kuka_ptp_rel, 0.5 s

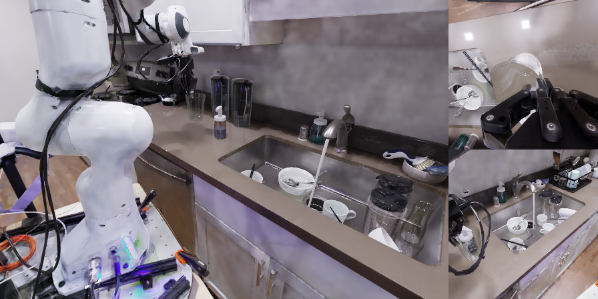R joints 50 11 -6 -104 -7 111 47, 443 390 231, 2 -15 -99, -2 99 -15, 6. Camera -22 -492 468, 53 71 -46, 80 -60 -1

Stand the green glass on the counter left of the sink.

PTP_REL {A1 1.85, A2 7.28, A3 2.15, A4 9.03, A5 -0.14, A6 -1.85, A7 0.67}
GRIP(0.3)
